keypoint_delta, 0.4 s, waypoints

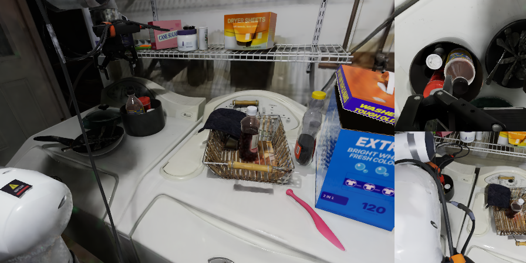R -295 202 765, 3 100 -3, -83 0 -55, 85. Camera 463, -3 51 86, 100 6 0

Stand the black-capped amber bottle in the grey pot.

R500500502499500501499500501
